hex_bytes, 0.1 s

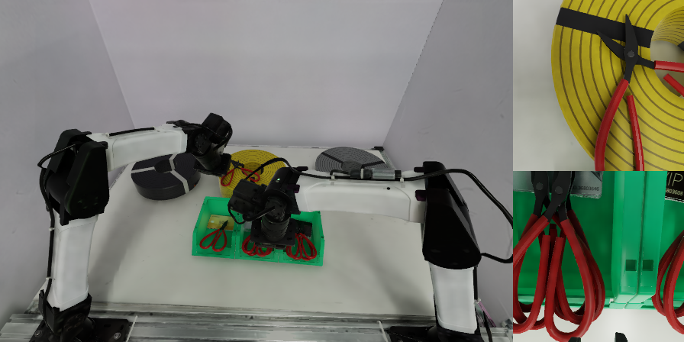R 42 558 365, -1 97 24, 100 3 -8, 17. L -116 531 616, 13 86 49, 97 -1 -26, 17. Camera 662, 1 65 76, 100 -1 0

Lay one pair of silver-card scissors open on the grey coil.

7EB8168367CA7F27F3D387D48247A78177CA804AAB
